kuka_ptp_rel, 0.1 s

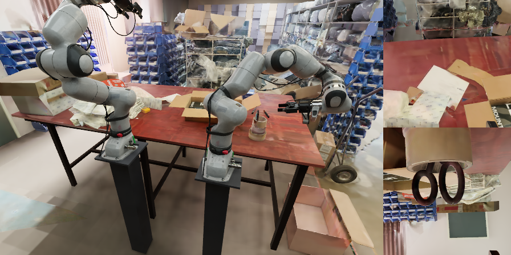R joints -42 40 -28 -91 49 51 26, 344 -605 239, 15 96 -22, -98 17 7, 89. L joints -1 -62 1 -121 -1 111 2, 319 300 727, 79 -5 -61, -6 -100 0, 89. Camera -865 -387 703, 84 24 -48, 27 -96 0

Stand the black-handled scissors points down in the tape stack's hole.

R: GRIP(89.6)
L: GRIP(89.1)
